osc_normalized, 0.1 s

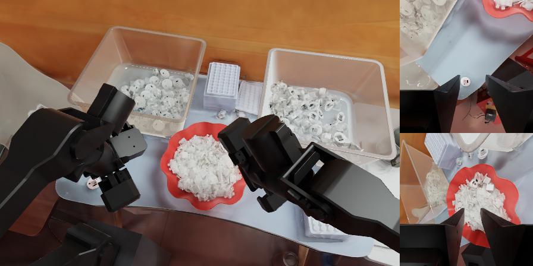R 254 61 146, 45 45 -77, -42 -65 -63, 24. L 172 322 128, 19 18 -96, -66 -70 -26, 39. Camera 27 82 636, 48 13 -87, 26 -97 -1

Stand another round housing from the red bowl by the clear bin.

[0.034, -0.024, -0.112, -0.124, -0.007, -0.069, 0.42, 0.000, 0.000, 0.000, 0.000, 0.000, 0.000, 0.07]
